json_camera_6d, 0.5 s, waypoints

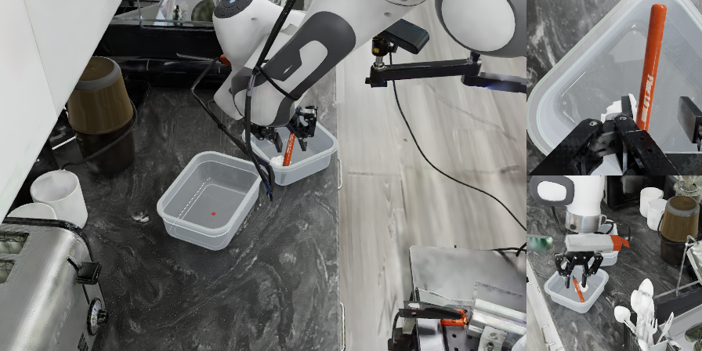R 53 -59 1157, 28 56 78, 95 -4 -32, 44. Camera 779, -1 -74 -67
{"arm": {"position": [0.053, -0.059, 1.157], "rotation": [0.148, -0.827, 0.542, 0.948, -0.037, -0.316], "gripper": 0.044}}

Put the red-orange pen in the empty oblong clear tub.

{"arm": {"position": [0.052, -0.057, 1.167], "rotation": [0.146, -0.829, 0.540, 0.947, -0.042, -0.319], "gripper": 0.044}}
